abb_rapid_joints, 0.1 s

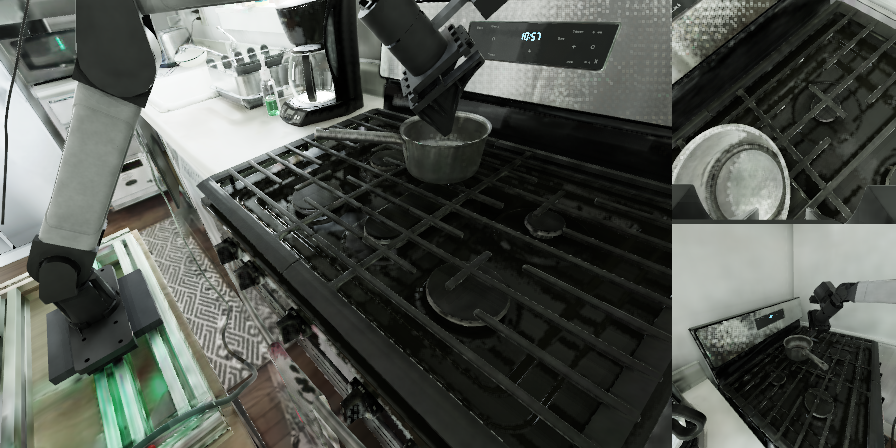R joints -18 130 127 -47 7 23, 536 -178 157, 58 -32 -75, -64 -75 -17, 40. Camera 126 -495 365, 42 68 -60, 79 -60 -13
MoveAbsJ [-17.8,129.6,126.9,-46.6,7.5,23.5], vmax, fine, tool0;
g_MoveTo 40.2;

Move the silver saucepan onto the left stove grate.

MoveAbsJ [-17.8,129.8,127.0,-46.5,7.4,23.4], vmax, fine, tool0;
g_MoveTo 41.6;
